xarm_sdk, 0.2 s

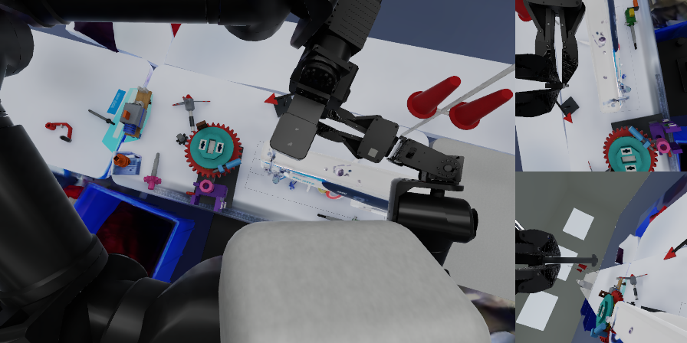R 396 -1 365, 29 93 -25, -91 17 -39, 10. L 386 11 400, 13 -5 -99, 20 98 -2, 8. Camera 149 58 863, 20 5 -98, 24 -97 0
right.set_servo_cartesian([396.1, -0.7, 365.4, -122.9, 62.6, -47.0])
right.set_gripper_position(87)
left.set_servo_cartesian([385.9, 10.8, 400.1, -178.8, 7.9, 168.7])
left.set_gripper_position(69)

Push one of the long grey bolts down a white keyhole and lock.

right.set_servo_cartesian([396.2, -0.8, 365.1, -122.9, 62.5, -47.0])
right.set_gripper_position(0)
left.set_servo_cartesian([385.9, 10.8, 399.2, -178.8, 7.9, 169.1])
left.set_gripper_position(0)
